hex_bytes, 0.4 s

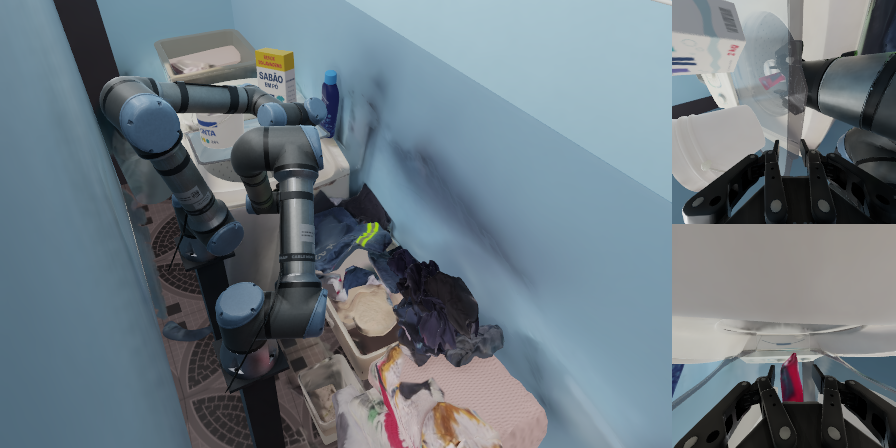R -254 1002 1524, -50 26 82, -85 0 -52, 60. L -249 889 1375, -62 69 37, 31 65 -69, 36. Camera 1306, 0 66 75, 100 0 0

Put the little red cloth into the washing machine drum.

80080280C8008008000138008008008008008009AD
